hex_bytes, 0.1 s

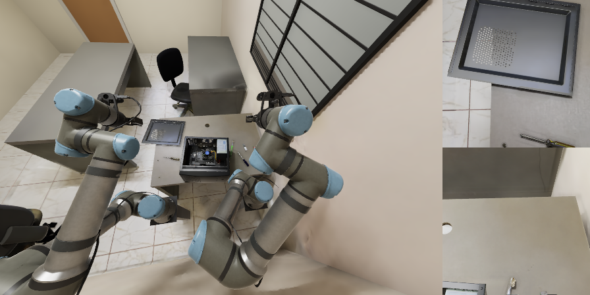R 193 450 424, 0 71 70, 100 -6 6, 18. L -430 555 435, -7 88 47, 99 1 14, 88. Camera 1075, 5 87 50, 100 -6 0

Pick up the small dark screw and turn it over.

7EB80783B8197C37FBCD6800800800800800800000
